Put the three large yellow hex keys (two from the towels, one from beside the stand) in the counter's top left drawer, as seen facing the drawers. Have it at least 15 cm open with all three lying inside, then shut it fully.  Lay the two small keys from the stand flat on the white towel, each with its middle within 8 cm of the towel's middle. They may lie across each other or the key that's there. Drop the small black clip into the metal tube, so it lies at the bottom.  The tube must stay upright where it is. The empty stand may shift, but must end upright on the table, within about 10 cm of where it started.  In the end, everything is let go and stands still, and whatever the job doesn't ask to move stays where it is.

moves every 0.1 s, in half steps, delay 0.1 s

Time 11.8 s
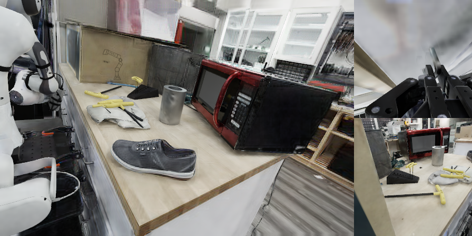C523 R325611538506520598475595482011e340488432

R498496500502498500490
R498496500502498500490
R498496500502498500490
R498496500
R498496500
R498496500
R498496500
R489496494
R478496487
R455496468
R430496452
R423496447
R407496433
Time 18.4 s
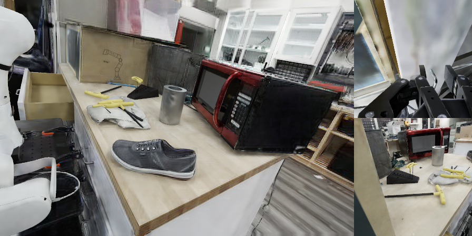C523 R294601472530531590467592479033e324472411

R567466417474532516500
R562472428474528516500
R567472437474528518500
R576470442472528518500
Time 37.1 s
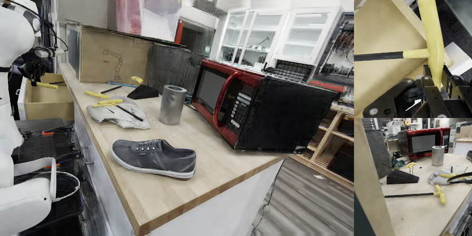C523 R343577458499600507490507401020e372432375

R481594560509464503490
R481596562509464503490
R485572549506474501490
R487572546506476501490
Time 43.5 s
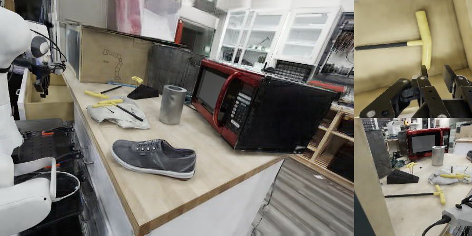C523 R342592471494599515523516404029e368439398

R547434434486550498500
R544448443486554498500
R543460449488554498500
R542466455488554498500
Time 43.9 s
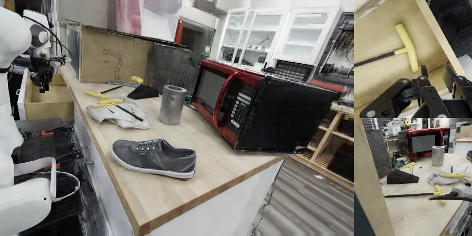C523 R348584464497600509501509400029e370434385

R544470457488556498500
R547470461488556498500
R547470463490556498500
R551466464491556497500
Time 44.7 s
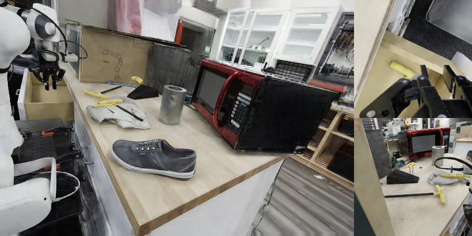C523 R361577457500600500448500415029e373432374

R573454473498558500500
R573454473500556500505
R571454473500556500505
R571456473500556500505
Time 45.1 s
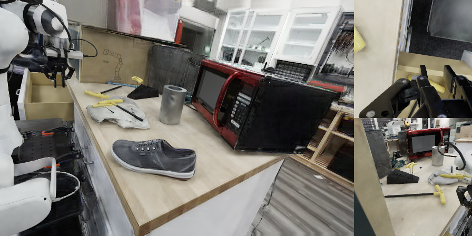C523 R372572456500600499426499433032e374431367

R571456473498556500500
R571458473498556500500e485502442
R573460473498556500500e482504446
R573462475500556500500
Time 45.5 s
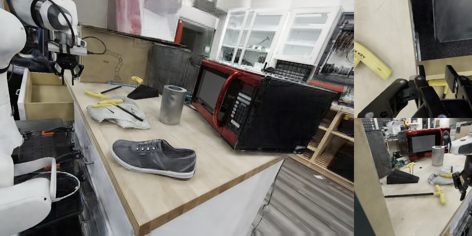C523 R383566455500600499410500456035e374431361

R569464476500556500500
R569466477498556502500
R571468477498556502500
R576470479498558502500
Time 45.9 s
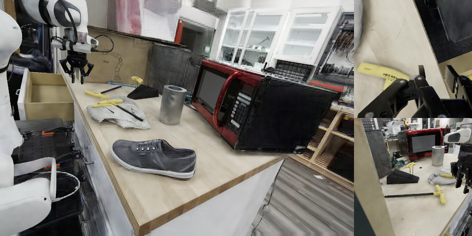C523 R395562453500600500401500483035e373431357

R580472478498558502500
R586476477498556502500
R588478477498554500500
R562484481496540501500
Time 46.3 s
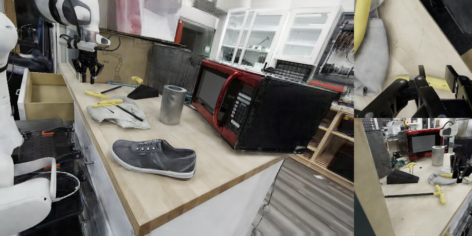C523 R408559451500600501401500512035e372431356

R560490483496538503505
R566494482496540503505
R558498485496534503500
R568502484496536503500
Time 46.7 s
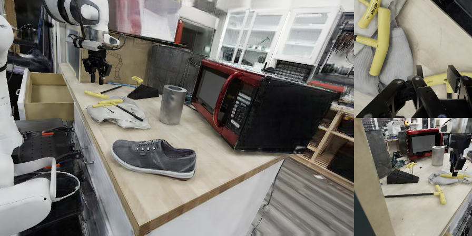C523 R419557449500600501405500532040e372431356

R568504484496536503500
R569506486496536503500
R547506491497526505500
R540506494497522505500
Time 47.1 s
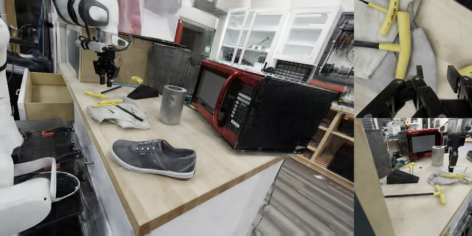C523 R429557446500600501412500547040e374431359

R534506495496518503500
R532504495498518502500
R530504496498516502500
R526502496498514502500
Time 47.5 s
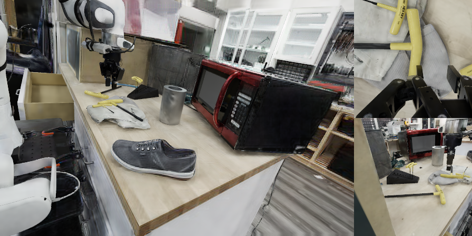C523 R435558445500600500417500555040e376431362

R522502497498512502500
R520502497498512502500
R518504497498512502500
R518504497498510500500
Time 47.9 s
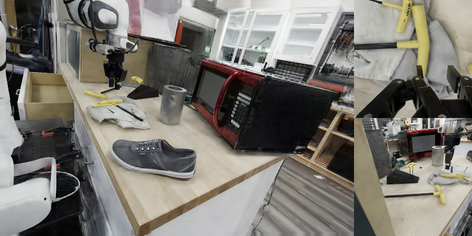C523 R439558445499600500420499560040e377431363

R514504498498508500500
R508502499498506500500
R504502499
hold
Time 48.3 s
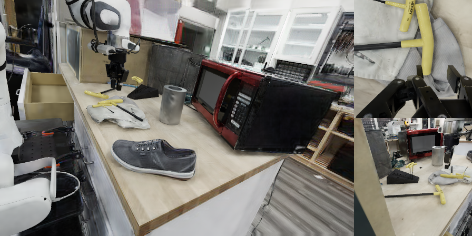C523 R440558444500600500422500562040e378431364

hold
hold
R502528500
R502548500
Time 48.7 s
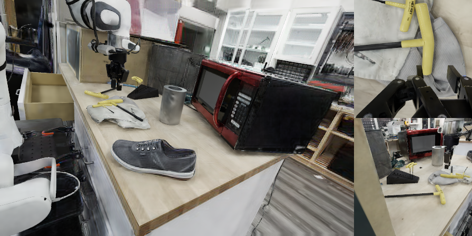C523 R441558444500600500422500563040e379431365

R502562502
R500564502
R500554500
R498544500
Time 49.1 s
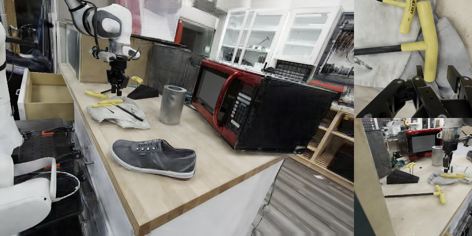C523 R441566444499600499423500563040e382432369

R498534500
R496528501
R496526501
R496524499
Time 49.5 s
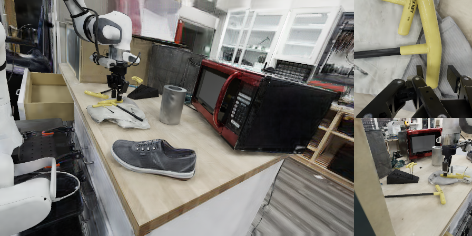C523 R442571445499600498423500563040e385432373

R496524499
R496524499
R496518499
R496512499
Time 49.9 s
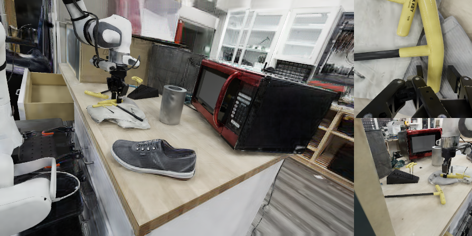C523 R442574445499600498423500563040e387433375

R494508499
R494508499
R493506497
R493506497
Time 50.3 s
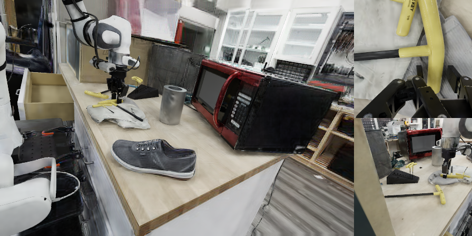C523 R442574445499600499423500563040e387433375

R493504497
R493504497
R493502497
R493502497500500502460
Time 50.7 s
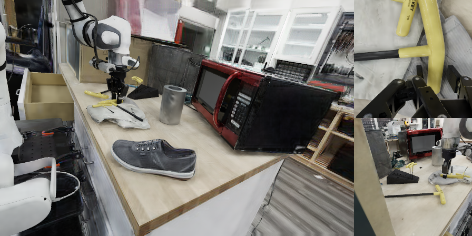C523 R442575445500600499423500563040e387433375

R493502497500500502460
R493502497500500502463
R490504499500498502472
R490504499500498502480
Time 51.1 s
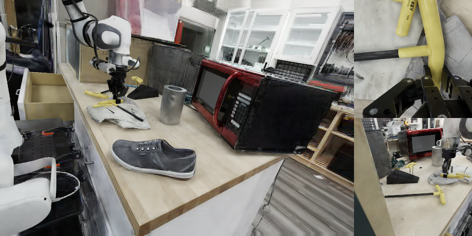C523 R442575445500600500423500564020e387433375

R490502499500498502480
R492502499500498502480
R492502499
R492502499
R492502499
R492502499
R492490499
R492478499
R492430499
R494382499
R496386499
R500402502
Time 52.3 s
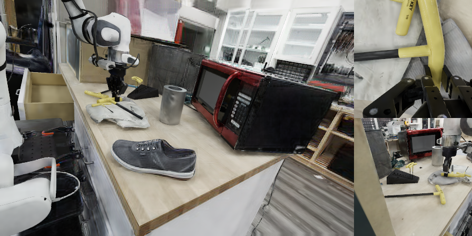C523 R441570444499600499423500563020e385432373

R500436500
R498462498
R500476498
R500478498
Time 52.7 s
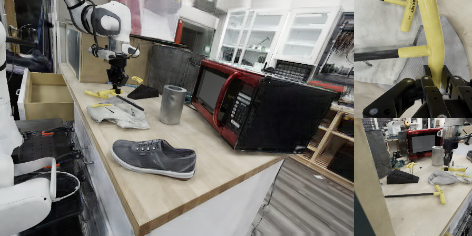C523 R441563445500600500423500563020e380431367

R500478500
R502480502
R502484502
R502492502
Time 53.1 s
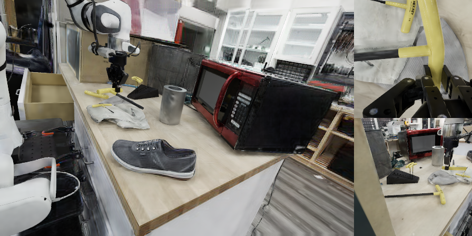C523 R441560444499600500423500563020e380431366

hold
hold
R500504500
R500504500
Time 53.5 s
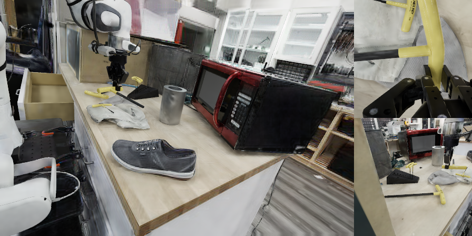C523 R441559444499600500423499563020e379431365

R472500502500488500490
R442494503500476500490
R430490502500472500490
R413484501500466500490
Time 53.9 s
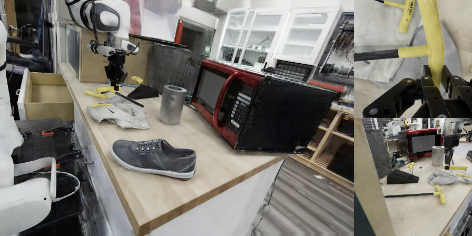C523 R438559445498600499418499558020e378431364

R405478498502462498490
R414480495502466498490
R410480493502464498490
R408480492502462498490
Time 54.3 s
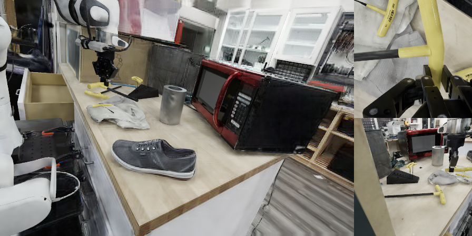C523 R425557447498600498409499542020e374431359

R418482492502466498490
R416484492502464498490
R412486493504460497490
R428488493504466497490
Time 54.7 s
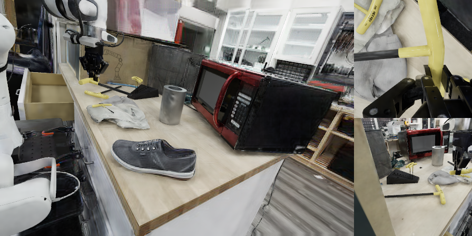C523 R412554447498600498403498524020e371432352

R424490491504462497490
R420490492502458498490
R436494491502468498490
R432494494501464496490
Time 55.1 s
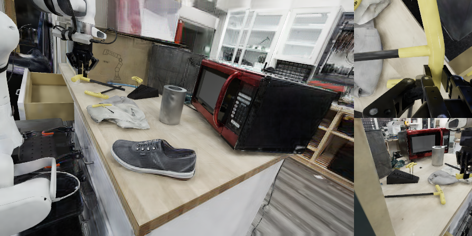C523 R401553447497600498400497504020e370433346

R426496495501460496490
R416498494502452498490
R412500495504450497490
R414500495504448497490
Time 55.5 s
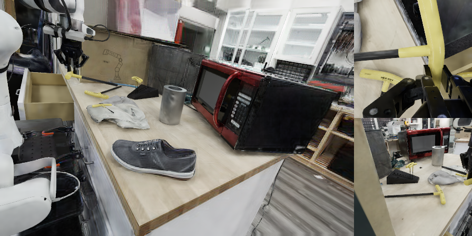C523 R389552447498600498402497482020e370434343

R418502494504448497490
R420504494504446497490
R422506495502446498490
R425508497501446496490
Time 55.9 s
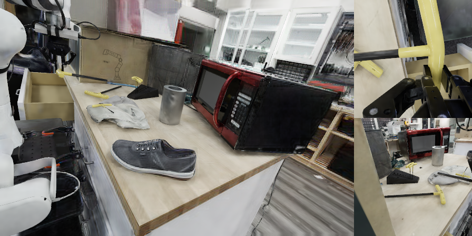C523 R376552447498600498411497455020e372434341

R427510499504448497490
R429516500504448497490
R430520506504448497490
R433528512504448497490
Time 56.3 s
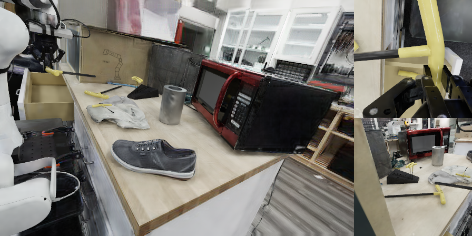C523 R364552446499600497427497432020e374434341

R433534522506448499490
R434542532508446499490
R435548538508446501490
R438556544508446501490
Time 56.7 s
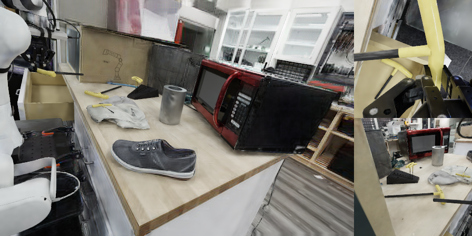C523 R354556446500600498449498414020e375433345

R439564550510448501490
R446574557510450502490
R451584562510450502490
R464570554509462503490
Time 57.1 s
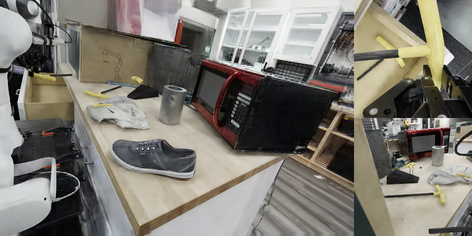C523 R346564451499600502474501404020e374431357

R470574557510466502490
R475578560510468502490
R477582564513466504490
R478590566513466504490
